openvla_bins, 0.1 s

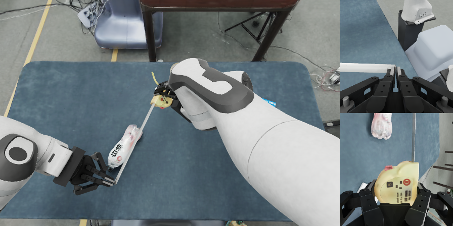R -22 -54 759, -65 4 76, -66 -53 -53, 61. L -187 204 626, 66 53 53, -38 85 -36, 3. Camera 868, -1 -40 -92

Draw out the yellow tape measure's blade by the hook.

128 128 128 128 128 128 61 127 130 127 128 128 128 1
